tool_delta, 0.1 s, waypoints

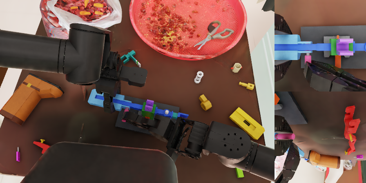R -33 734 272, -76 48 44, -48 -87 12, 14. L -82 737 333, 1 100 0, -24 0 -97, 56. Camera 819, 0 89 45, 100 0 0

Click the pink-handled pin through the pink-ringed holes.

R496500500501500500487 L500500500500500500488
